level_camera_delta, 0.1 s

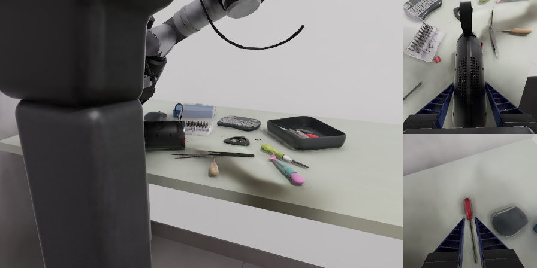R -236 252 968, -49 78 40, 66 3 75, 26. L -150 272 774, 61 79 6, 9 1 -100, 73. Camera 300, 0 32 95, 100 0 0

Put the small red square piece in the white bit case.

R512499491492516500500 L500500500500500500460
